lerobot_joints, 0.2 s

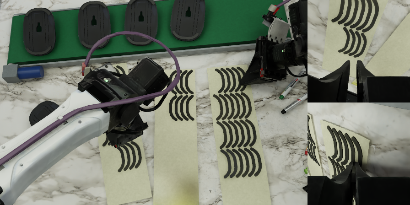R joints 9 125 84 -29 -39 11, 413 -134 16, 18 66 -72, 13 -75 -65, 0. L joints -39 93 72 -66 -18 -70, 235 144 98, 22 22 -95, 51 -86 -8, 12. Camera 4 0 852, 38 10 -92, 4 -99 -9
{"right_j1.pos": 8.5, "right_j2.pos": 124.9, "right_j3.pos": 83.7, "right_j4.pos": -28.8, "right_j5.pos": -38.6, "right_j6.pos": 11.3, "right_grip.pos": 0, "left_j1.pos": -39.5, "left_j2.pos": 93.4, "left_j3.pos": 72.0, "left_j4.pos": -66.3, "left_j5.pos": -17.7, "left_j6.pos": -69.7, "left_grip.pos": 14}

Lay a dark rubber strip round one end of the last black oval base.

{"right_j1.pos": 8.8, "right_j2.pos": 125.6, "right_j3.pos": 83.6, "right_j4.pos": -30.1, "right_j5.pos": -36.7, "right_j6.pos": 11.4, "right_grip.pos": 0, "left_j1.pos": -42.8, "left_j2.pos": 98.6, "left_j3.pos": 77.3, "left_j4.pos": -68.9, "left_j5.pos": -12.6, "left_j6.pos": -69.0, "left_grip.pos": 14}
